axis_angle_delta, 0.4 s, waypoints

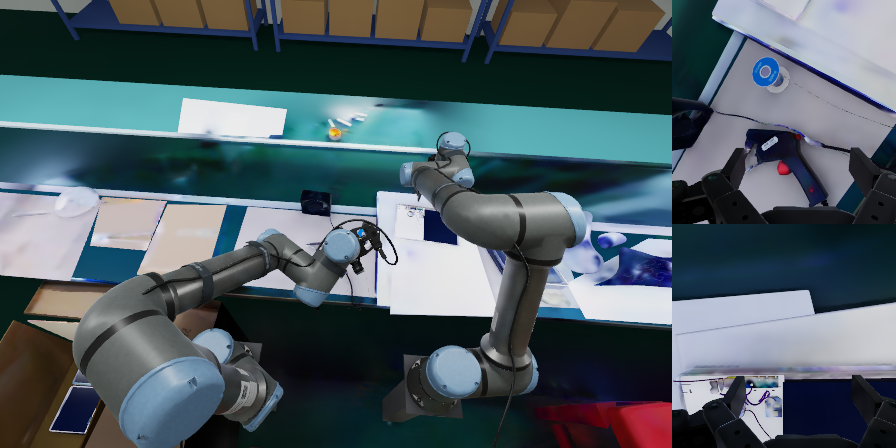R 662 -346 63, 0 0 -100, -9 -100 0, 88. L 338 -37 181, 47 -11 -88, -78 -52 -35, 87. Camera -186 -10 1079, 57 2 -82, 7 -100 2

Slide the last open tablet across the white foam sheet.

right position: 1.9 -0.4 -1.7; rotation: 0.02 -1.00 -0.04 0.2; gripper: 8.8
left position: 0.0 0.0 0.0; gripper: 8.8
